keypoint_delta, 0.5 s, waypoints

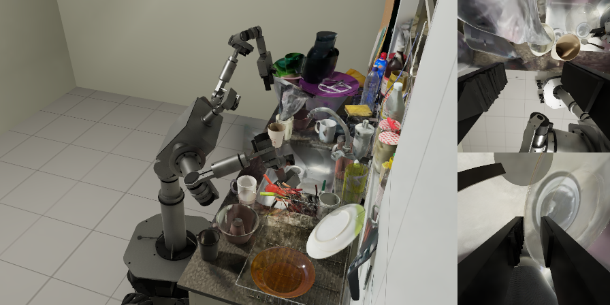R 316 1352 1567, 35 91 22, 76 -41 50, 20. L 220 943 2024, 24 97 -8, -28 -1 -96, 72. Base. Head -2 42. Camera 1236, 0 56 83, 100 0 0

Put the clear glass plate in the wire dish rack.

R496480499516492509485509489 L500500500500500501500499501 B500500500 E501500
